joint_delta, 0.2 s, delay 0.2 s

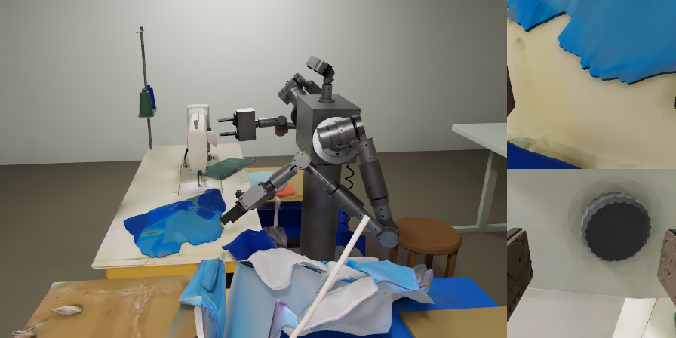R joints 41 -110 -87 -142 68 11 28, 361 -351 408, 99 8 -7, -6 -12 -99, 61. L joints 104 102 -76 -148 11 81 8, 369 429 313, 77 -3 -64, -34 -86 -37, 78. Camera 429 1714 951, -10 -93 -34, -99 11 0

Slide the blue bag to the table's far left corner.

R493573648488547668467499
